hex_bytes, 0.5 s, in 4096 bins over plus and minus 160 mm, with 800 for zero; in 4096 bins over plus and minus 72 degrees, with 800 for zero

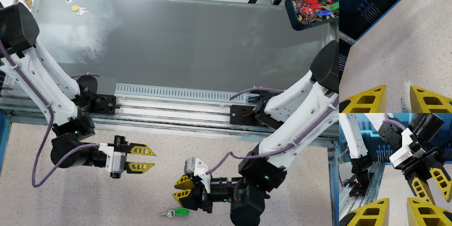R -47 549 -3, 100 1 -8, -8 1 -100, 15. L 21 606 -87, -93 37 -9, 18 63 76, 22. Camera 752, 0 98 20, 100 0 0

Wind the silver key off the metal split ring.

7FC7F57FC804801803D834EC97F88C6EA5D24ACC0A
